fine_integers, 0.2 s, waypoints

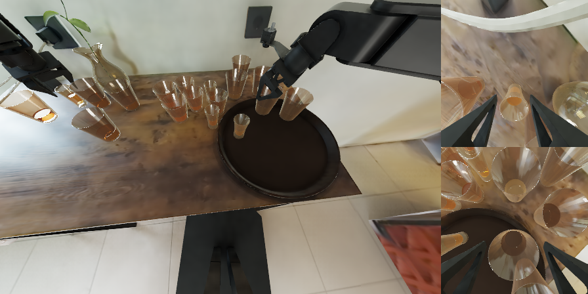R 571 -115 86, 27 33 -90, 78 -62 1, 98. L 586 570 64, 15 21 -97, 77 -64 -2, 58. Base. Camera 216 26 327, 50 1 -86, 2 -100 0
57137,-11452,8584,-26130,-12607,-5932,9779,58598,56959,6437,-27084,-12741,-3474,5770,0,0,0

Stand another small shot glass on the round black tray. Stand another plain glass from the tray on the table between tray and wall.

57137,-11452,8584,-26130,-12607,-5932,9956,58643,56964,5964,-27104,-12763,-3508,5704,0,0,0
